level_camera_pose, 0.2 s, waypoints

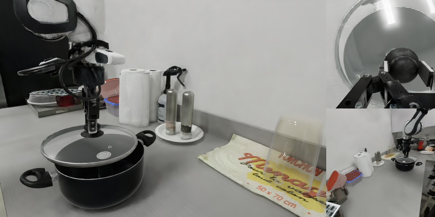R -191 207 478, -6 100 -5, -46 2 89, 46. Camera 397, 1 30 95, 100 -2 0
R452552370494600495454502589046

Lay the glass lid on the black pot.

R452550368495600497453501588006
